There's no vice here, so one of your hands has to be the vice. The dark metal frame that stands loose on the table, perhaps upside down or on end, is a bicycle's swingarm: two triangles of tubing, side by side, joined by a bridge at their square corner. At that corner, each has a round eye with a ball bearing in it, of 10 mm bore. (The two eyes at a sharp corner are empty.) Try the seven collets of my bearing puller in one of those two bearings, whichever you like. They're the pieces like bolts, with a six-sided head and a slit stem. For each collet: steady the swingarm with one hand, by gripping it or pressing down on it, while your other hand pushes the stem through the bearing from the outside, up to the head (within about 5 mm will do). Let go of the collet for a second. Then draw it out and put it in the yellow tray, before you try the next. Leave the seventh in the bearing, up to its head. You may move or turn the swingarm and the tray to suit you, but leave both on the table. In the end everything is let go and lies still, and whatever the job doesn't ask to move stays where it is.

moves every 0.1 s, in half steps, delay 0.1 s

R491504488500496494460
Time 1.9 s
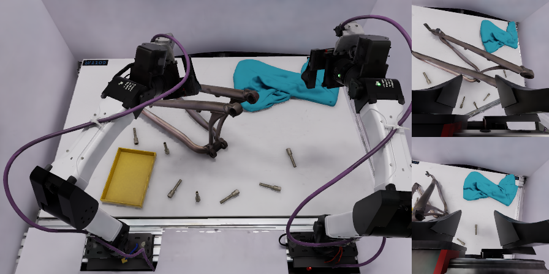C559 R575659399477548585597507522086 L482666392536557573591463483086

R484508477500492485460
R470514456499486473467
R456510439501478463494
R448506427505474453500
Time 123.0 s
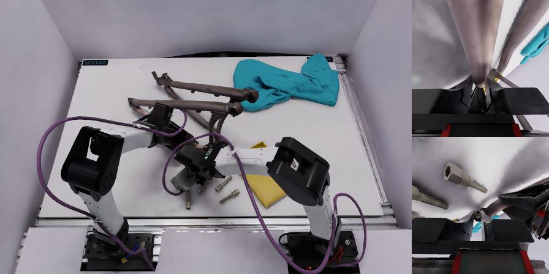C559 R497733367487588546434457562017 L484733380543583536552445565030

R506498507
R506498509499502502490
R509498510
R511498512496502501490
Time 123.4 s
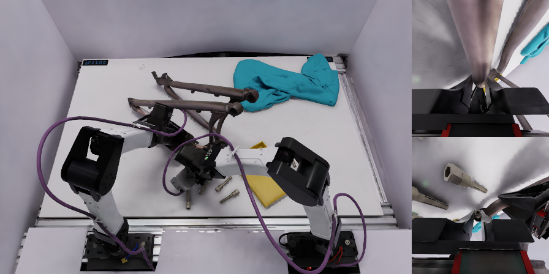C559 R497733367487587547434457562017 L484733380543583536552445565030

R508498508488502503490
R506496507482500503490
R505496505482500503490
R505496505483500504490
R506498507486500503490
R506498507488500503490
R506498507488500503490
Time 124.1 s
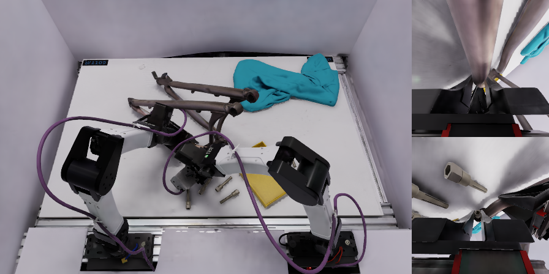C559 R497733367487588545434458563017 L484733380543583536552445565030

R506498507488500503490
R506496507488500503490
R506498507488500503490
R506498507488500503490
R506496507488500503490
R506498507488500503490
R506498507488500503490
R506498507488500503490
R502496501488500503490
R498496499488500503490
R497496497488500503490
R498496499488500503514
R498494499488500503513
R498496499488500503512
R492492502491500506500
R491492504491500506500
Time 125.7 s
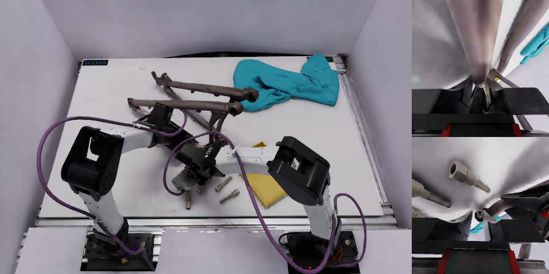C559 R498733367488589543434460564028 L484733380543583536552445565030

R491492504493500506500
R491492504495500505500
R493492504495500505500
R493490504495500505500
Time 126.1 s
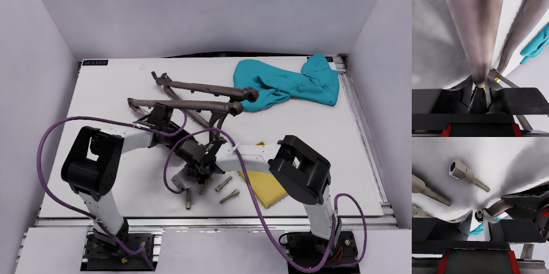C559 R498733367487591539434463566028 L484733380543583536552445565030

R493490504
R495492503
R495492503
R495492503
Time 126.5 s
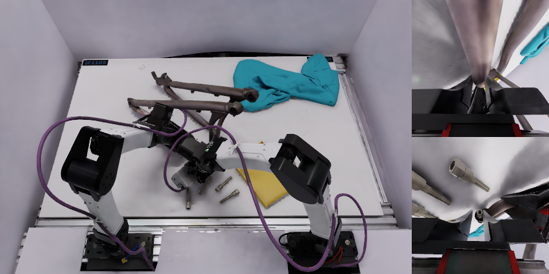C559 R498733367486592536435464567028 L484733380543583536552445565030

R495492503
R495492503
R495492505
R495492503
R495492503
R495494503
R495494503
R495494503
R495494503
R495494503
R495494503
R495494503
R495494503
R492494502
R487494499503500505500
R487494499503500505500
R487494499
R489494499
R489494499
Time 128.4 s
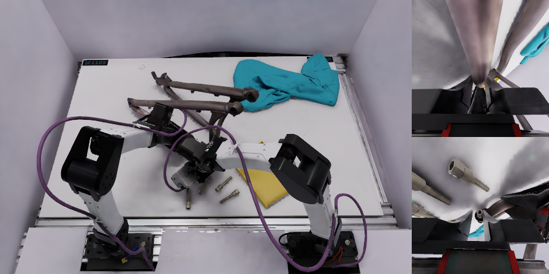C559 R498733367486592536436464567028 L484733380543583536552445565030

R489494499
R489494499
R490494501
R490494501
R490494501
R490494501
R492496500
R494496500
R496498499
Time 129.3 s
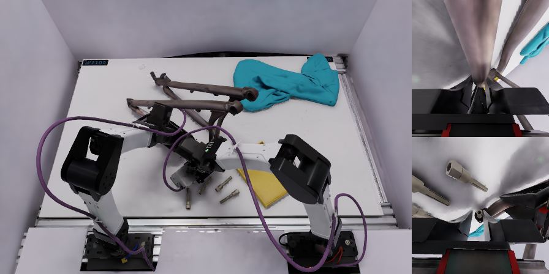C559 R497732367485591538436462567028 L483733381543583536551445565030

hold
R501504498
R501504498
R501504496
R501504498
R501504498
R501504498
R501504498
R501504496
R501504496498498499472
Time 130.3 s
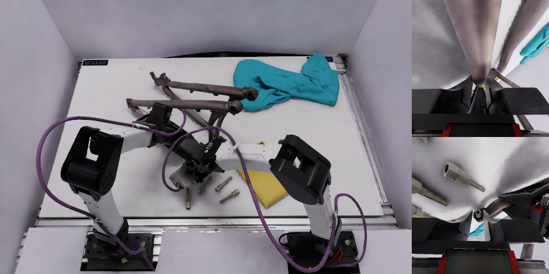C559 R496732367485591539436461566028 L483733381543583536551445566030

R501504498498498499472
R506506492495498497482
R506506492495498497484
R506506492495498497484
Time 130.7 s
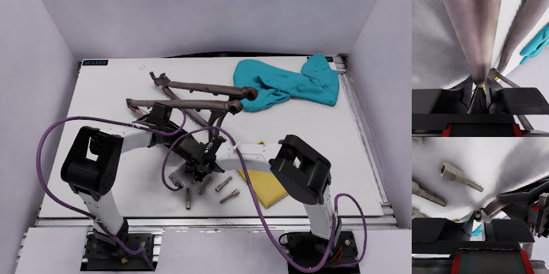C559 R496731368484590540437459566018 L483733381543583536551445566030

R506506492495498497484
R505504495497498495490
R505502497
R502500493499498494490
R497500488
R491498480499498496490
R485498473501500498490
R479496468
R471494460504500501490
R465492453
R460492448505500505490 L503502503
R453492444504498507490 L503502505
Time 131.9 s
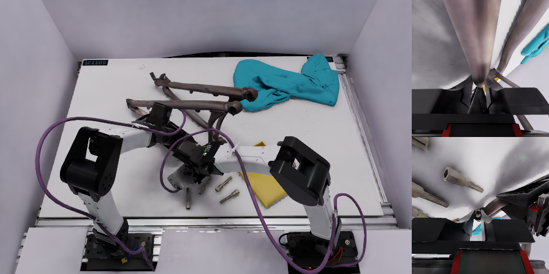C559 R494731366485589542438458566018 L483733380543583535552446566030

R456494449504500507490 L504502507
R467496461501500506490 L504502507
R473496468 L504500507
R476498469 L504500507
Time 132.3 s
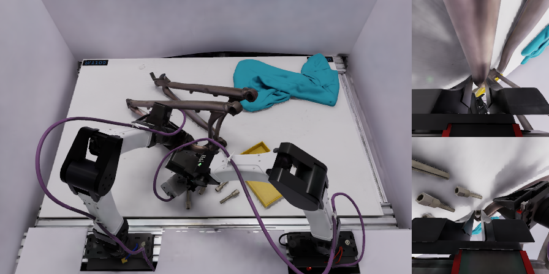C559 R490730360482587546438454564018 L483733380542583535552446566030

R476498469 L504500507
R475498467 L504500507
R475498467 L503500505
R478500469 L503500505
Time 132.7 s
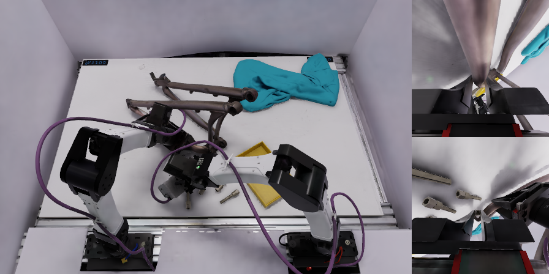C559 R487729359480586546440452564018 L483733380542583535552446566030

R487506472495498495490 L503500505
R512524474491500488490 L503500505
R528536474489502482490 L503502505
R528536474489502482490 L503502503
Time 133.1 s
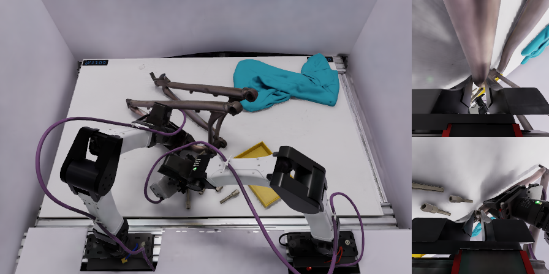C559 R481724358473583549442446561018 L483733380542583535552446566030

R528536474489502482490
R528536474489502482490
R529534476489502482490
R528532480490502484490
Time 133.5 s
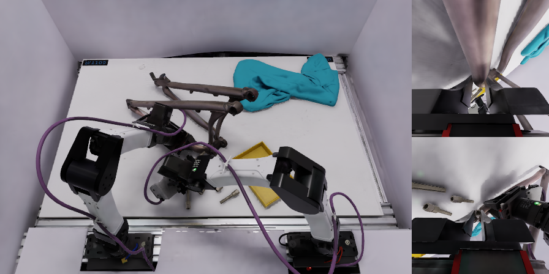C559 R481725357474584548442447561018 L483733380542583536552445566030

R524528488492502485490
R516518492494502491490
R509508496
hold
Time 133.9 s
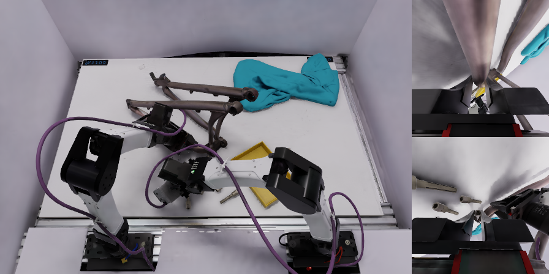C559 R485729355481587546439453564018 L483733380542583536552445566030

R498498499
R496498499
R496496501
R496496501
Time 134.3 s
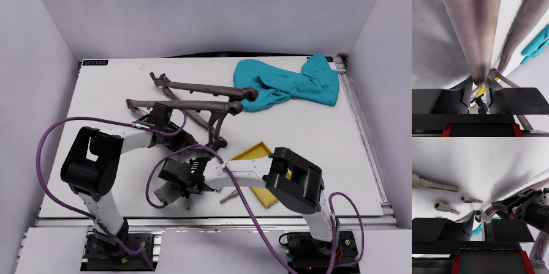C559 R485729355481587545439454564018 L483733380542583536552445566030

R496496501
R497496503
R497496503
R497496503
R497496503
R500478494501502498490
R505462486501504496490
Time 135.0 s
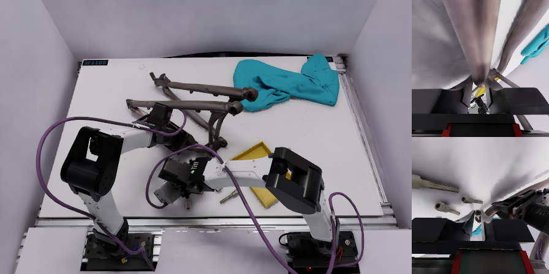C559 R485729355481588545439454564018 L483733380542583536552445566030

R532450481497510486490
R564448475495514479490
R573456479494514477490
R589456485494518475490
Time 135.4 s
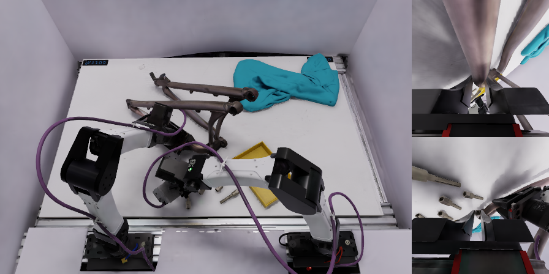C559 R487725353486590542439459567018 L483733380542583536552445566030

R597454494496520474490
R609456499495522472490
R589462502496516478490
R598470504500518477490
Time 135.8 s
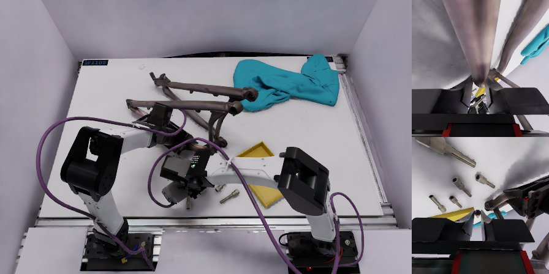C559 R497721350498592539440468573018 L483733380542583536552445566030

R606480502502516475490
R621486498502518468490
R609492497503514470490
R610502503499518471490
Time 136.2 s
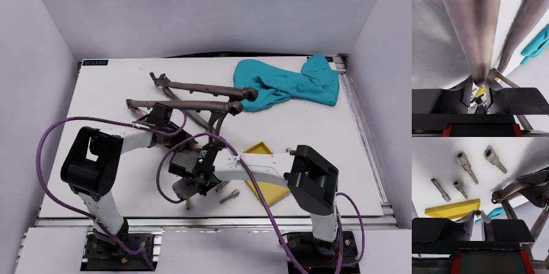C559 R507719350507592537442473577018 L483733380542583536552445566029

R611512505496518474490
R619518505493520473490
R608526510480524480490
R585532511470526489490
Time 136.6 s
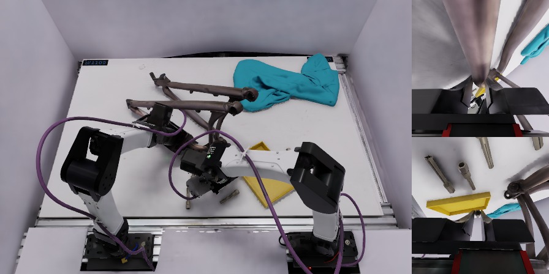C559 R520722352518592534447481583018 L483733380542583536552445566029

R559526506472520495490
R545536497472514495490
R529542491472506495490
R524546488472504495490
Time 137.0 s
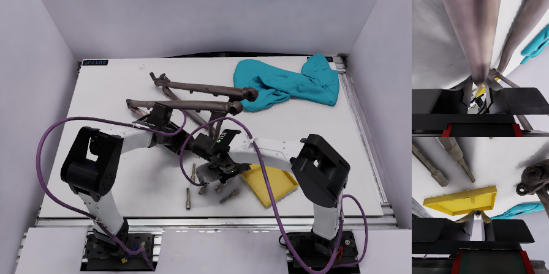C559 R527724356520595523459487590018 L483733380542583536552445566029

R523546492474504494490
R520534497480502495490
R513530495484500496490
R509526494489498497490
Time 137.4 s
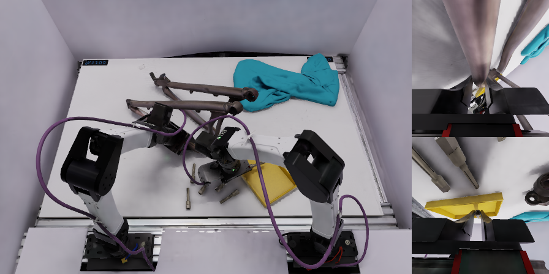C559 R528730355521597513462495592018 L483733380542583536552445566029

R509526496491498496490
R513528495491498496490
R517528494490498494490
R519526493490498492490
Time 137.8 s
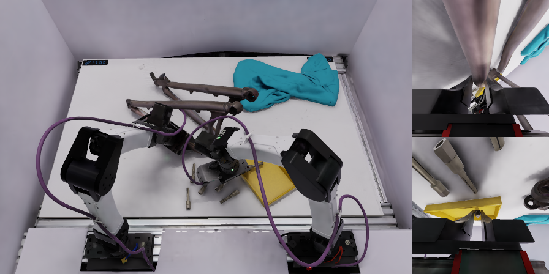C559 R527731356518598512462495592018 L483733380542583536552445566029

R522522490491498490490
R524520488491498490490
R524516488491498490490
R524514488491498490490
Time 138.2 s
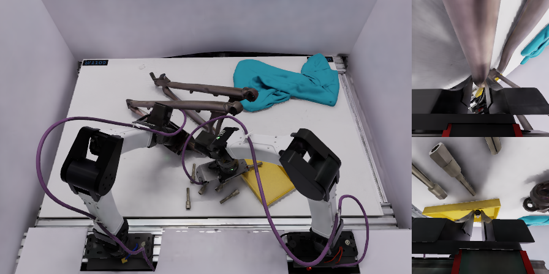C559 R526733356518598512462495592018 L483733380542583536552445566029

R526514487491498490490
R524514488491498490490
R523512486492500492490
R518508489494500493490
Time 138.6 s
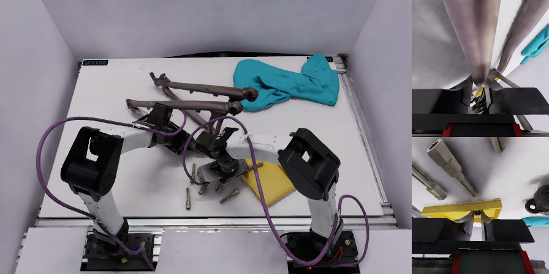C559 R528734356519598511461497592018 L483733380542583536552445566029

R510502491497500495490
R505500495
hold
hold
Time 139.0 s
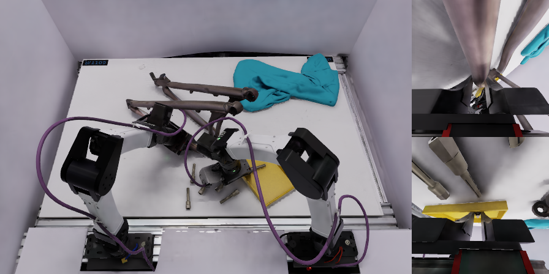C559 R530735355522597509461501592018 L483733380542583536552445566029

hold
hold
R498498500500500500514
R498498500500500500511
R498498500500500500510
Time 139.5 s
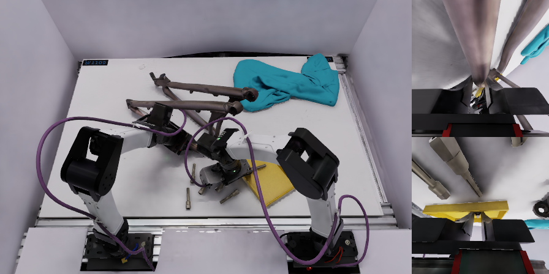C559 R530735355522597508461501592023 L483733380542583536552445566029

hold
R497498503
R497500503
R497494503
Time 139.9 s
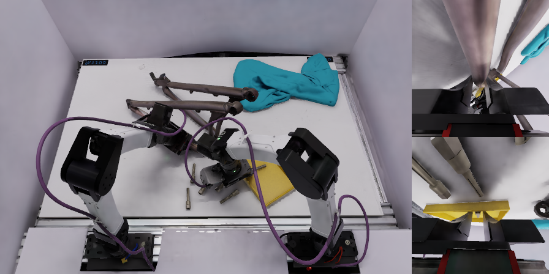C559 R530734354523597508461502592028 L483733380542583536552445566029

R497488503
R497476503
R495464503
R488452503503496503515
R484442500503492505515
R468434489502478508511
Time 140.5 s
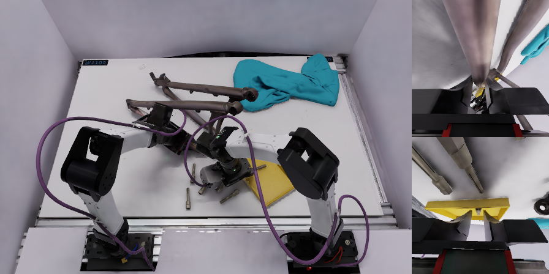C559 R530732354524597507461503592036 L483733380543583536552445566029

R451424479501464510500
R432424468501452512500
R424432460499444513500
R422448454499442511500
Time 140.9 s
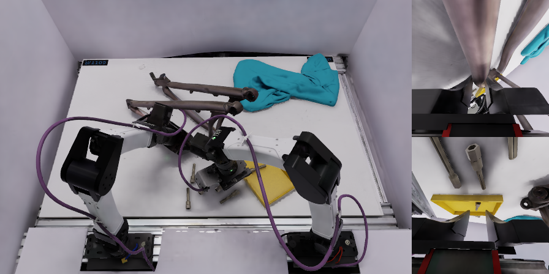C559 R524725351522597510448503585042 L483733380543583536552445566029

R420460452496440509500
R415468451496440509500
R411472452497440511500
R413482450496440509500
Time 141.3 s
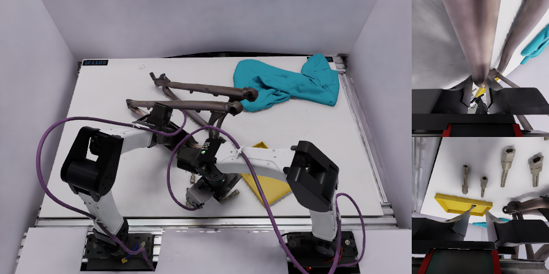C559 R513721344516598514426503567042 L483733380543583536552445566029

R412490448496440507500
R410498449496440507500
R409506449495440505500
R409514449498440507500
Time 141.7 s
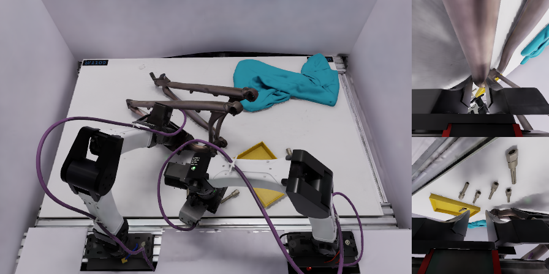C559 R502720336511598516410503543042 L483733380543583536552445566029

R407516451498442507500
R425512464498456509500
R430510470498462509500
R438510477499466511500
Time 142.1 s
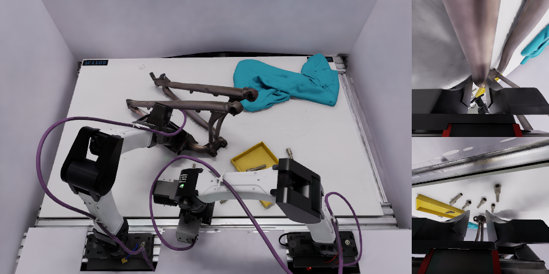C559 R493723330508598517402505520042 L483733380543583536552445566029

R440510476501468510500
R442510474501470510500
R449506478500476508500
R455504485501482510500
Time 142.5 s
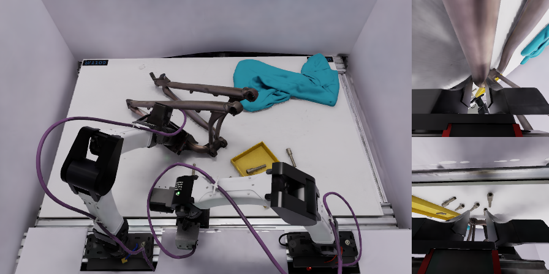C559 R488726327506598517400505507042 L483733380543583536552445566029

R460504488501486510500
R464504489501486510500
R465508486500486508500
R465510486500486506500
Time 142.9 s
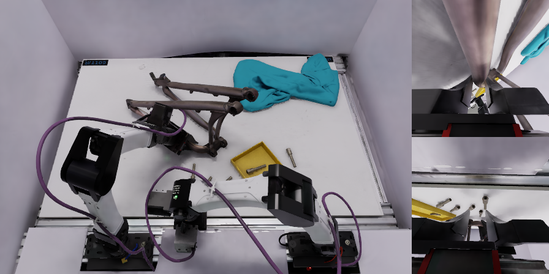C559 R485727325504598518400504501042 L483733380543583536552445566029

R470510487500488506500
R473504490500490506500
R473498492500492508500
R475494492500494508500
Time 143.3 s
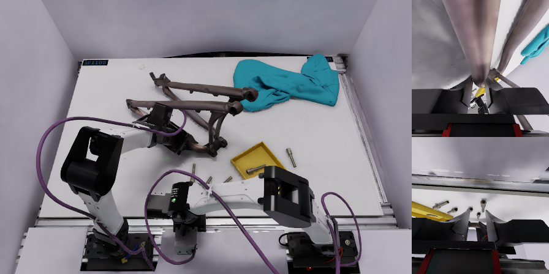C559 R484729325504598518400505498042 L483733380543583536552445566029

R476494494500496508500
R475494492500496508500
R478494493500496508500
R484496496500496506500
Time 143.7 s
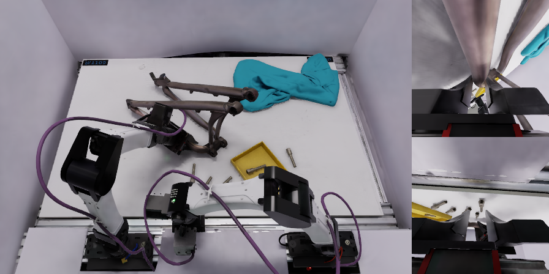C559 R482729324502598518400503496042 L483733380543583536552445566029

R493500498
hold
hold
hold
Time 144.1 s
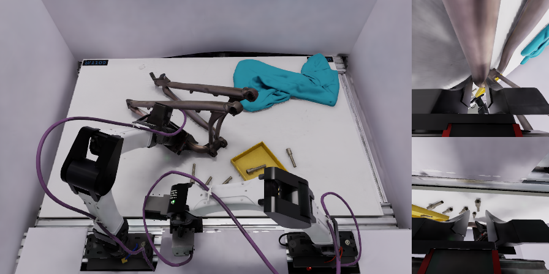C559 R480729324500598518400501495042 L483733380543583536552445566029

R504500501
R504500501
R504500501
R504500501
R504500501
R504500501
R504500501
R504512501
R504520501
R502528501
R502524501
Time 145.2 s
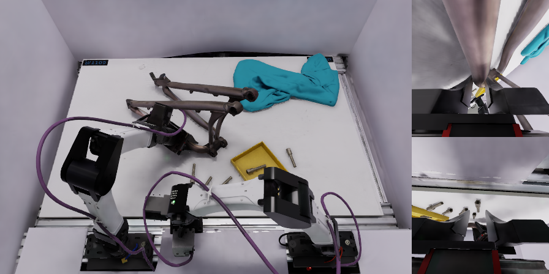C559 R481730324500598518400501494042 L483733380543583536552445566029

R500526500
R502528501
R502532501
R502532500
